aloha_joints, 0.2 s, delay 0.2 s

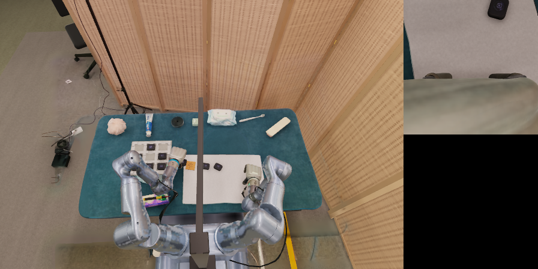R joints 63 -89 -15 -118 -5 100 -12, 337 -251 83, 12 46 -88, 97 -25 0, 55, tips -21 88 126, -35 132 145, -32 80 87, -47 77 77, -62 78 66. L joints -80 -83 -1 -108 3 72 45, 424 97 125, -2 -17 -99, 96 -28 3, 40, tips 0 89 122, 17 126 143, 24 77 98, 36 78 78, 52 78 69. Camera -129 -8 1287, 53 -1 -85, -3 -100 -1
[-1.390, -1.448, -0.017, -1.887, 0.053, 1.257, 0.785, 0.41, 0.000, 0.089, 0.122, 0.017, 0.126, 0.143, 0.024, 0.077, 0.098, 0.036, 0.078, 0.078, 0.052, 0.078, 0.069, 1.101, -1.558, -0.256, -2.067, -0.092, 1.741, -0.213, 0.54, -0.021, 0.088, 0.126, -0.035, 0.132, 0.145, -0.032, 0.080, 0.087, -0.047, 0.077, 0.077, -0.062, 0.078, 0.066]

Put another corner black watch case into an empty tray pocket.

[-1.296, -1.302, 0.025, -1.908, 0.120, 1.169, 0.729, 0.23, 0.000, 0.089, 0.122, 0.017, 0.126, 0.143, 0.024, 0.077, 0.098, 0.036, 0.078, 0.078, 0.052, 0.078, 0.069, 1.101, -1.558, -0.256, -2.067, -0.092, 1.741, -0.213, 0.59, -0.021, 0.089, 0.125, -0.035, 0.132, 0.145, -0.032, 0.080, 0.087, -0.047, 0.077, 0.077, -0.062, 0.078, 0.066]
